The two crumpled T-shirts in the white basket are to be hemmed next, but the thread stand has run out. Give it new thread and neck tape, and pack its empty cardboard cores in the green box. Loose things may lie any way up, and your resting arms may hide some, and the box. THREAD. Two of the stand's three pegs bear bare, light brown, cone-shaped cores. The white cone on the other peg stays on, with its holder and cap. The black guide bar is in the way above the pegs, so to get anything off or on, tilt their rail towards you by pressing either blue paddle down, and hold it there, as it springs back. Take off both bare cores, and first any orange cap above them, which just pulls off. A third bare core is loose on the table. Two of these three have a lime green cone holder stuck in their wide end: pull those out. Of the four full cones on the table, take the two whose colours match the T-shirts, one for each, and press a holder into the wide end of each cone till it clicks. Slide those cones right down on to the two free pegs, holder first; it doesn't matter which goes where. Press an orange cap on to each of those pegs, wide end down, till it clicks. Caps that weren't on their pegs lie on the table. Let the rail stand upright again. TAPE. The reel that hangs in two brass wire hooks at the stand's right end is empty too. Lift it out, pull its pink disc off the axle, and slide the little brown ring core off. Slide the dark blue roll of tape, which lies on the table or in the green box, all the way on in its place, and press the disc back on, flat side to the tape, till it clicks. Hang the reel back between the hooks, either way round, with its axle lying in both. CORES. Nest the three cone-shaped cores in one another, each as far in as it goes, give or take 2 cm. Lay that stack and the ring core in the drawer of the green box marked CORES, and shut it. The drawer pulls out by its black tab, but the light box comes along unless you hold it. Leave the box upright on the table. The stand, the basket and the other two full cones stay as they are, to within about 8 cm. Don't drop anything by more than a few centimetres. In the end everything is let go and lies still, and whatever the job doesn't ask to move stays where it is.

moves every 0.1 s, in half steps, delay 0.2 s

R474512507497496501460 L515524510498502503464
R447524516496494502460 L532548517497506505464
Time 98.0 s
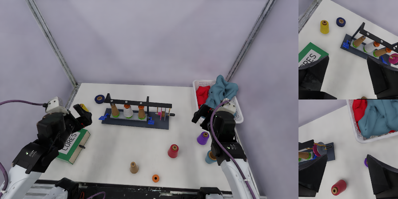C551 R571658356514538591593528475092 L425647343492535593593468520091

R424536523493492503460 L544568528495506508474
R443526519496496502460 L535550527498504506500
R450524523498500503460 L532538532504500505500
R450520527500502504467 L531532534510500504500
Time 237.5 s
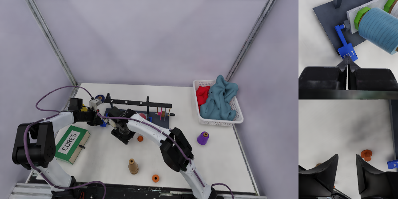C551 R474705340477596514552500585042 L429706372556569546579471447000

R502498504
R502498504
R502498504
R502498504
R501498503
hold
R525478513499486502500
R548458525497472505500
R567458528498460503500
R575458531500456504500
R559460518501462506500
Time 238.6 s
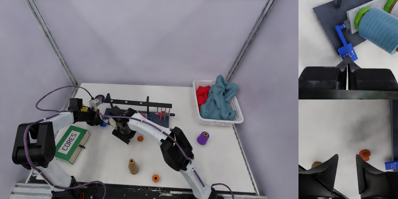C551 R480704344476597510543501590042 L429706372556569546579471447000

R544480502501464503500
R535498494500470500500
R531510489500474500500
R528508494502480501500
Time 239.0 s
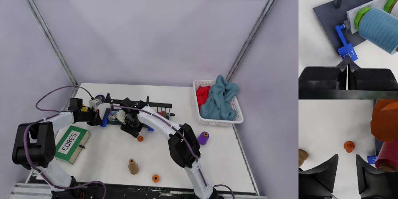C551 R486702348474596508531501595042 L429706372556569546579471447000

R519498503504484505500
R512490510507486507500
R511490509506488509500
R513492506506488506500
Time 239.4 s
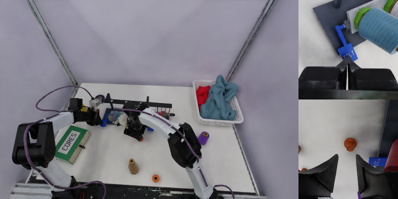C551 R490706347476597504522502598042 L429706372556569546579471447000

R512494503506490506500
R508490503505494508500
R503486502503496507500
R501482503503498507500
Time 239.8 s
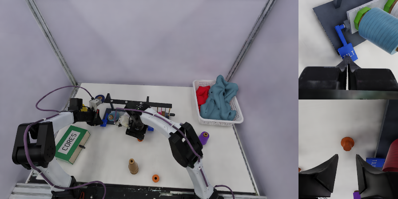C551 R492708347476597504517501598042 L429706372556569546579471447000

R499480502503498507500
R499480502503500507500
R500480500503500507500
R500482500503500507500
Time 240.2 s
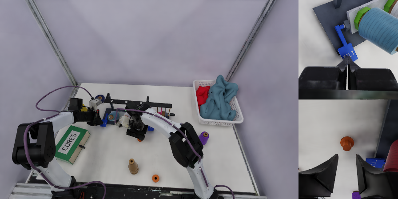C551 R492708348476597503516501599042 L429706372556569546579471447000

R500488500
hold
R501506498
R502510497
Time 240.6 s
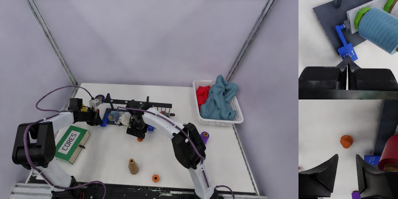C551 R492704348472596506516499599042 L429706372556569546579471447000

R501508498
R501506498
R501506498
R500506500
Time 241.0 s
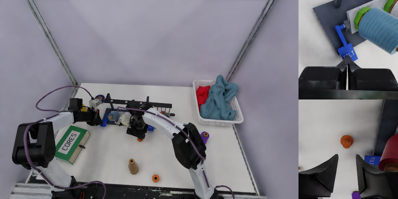C551 R492705348473596505516500599042 L429706372556569546579471447000

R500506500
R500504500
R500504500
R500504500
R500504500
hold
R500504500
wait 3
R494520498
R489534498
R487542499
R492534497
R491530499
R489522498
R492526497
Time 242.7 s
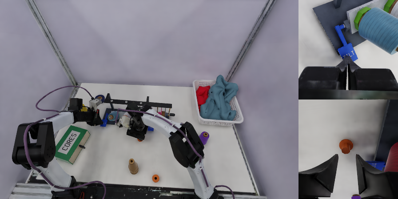C551 R491710349473596505516500599042 L429706372556569546579471447000

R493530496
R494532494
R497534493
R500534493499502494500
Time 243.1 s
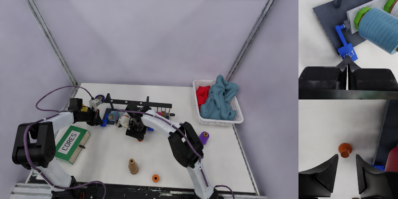C551 R489711349470595505515499599042 L429706372556569546579471447000

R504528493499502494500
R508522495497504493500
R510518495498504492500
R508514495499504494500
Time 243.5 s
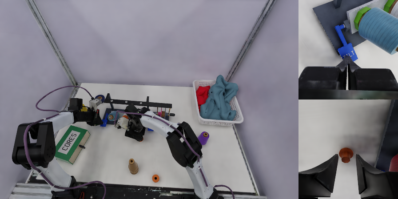C551 R488714349470595505514500599042 L429706372556569546579471447000

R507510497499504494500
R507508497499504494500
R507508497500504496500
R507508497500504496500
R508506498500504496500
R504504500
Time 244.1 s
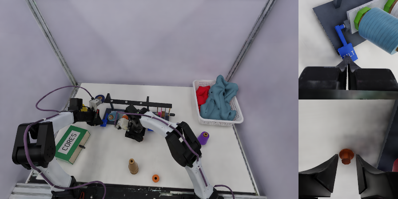C551 R489715348471596504514500599042 L429706372556569546579471447000

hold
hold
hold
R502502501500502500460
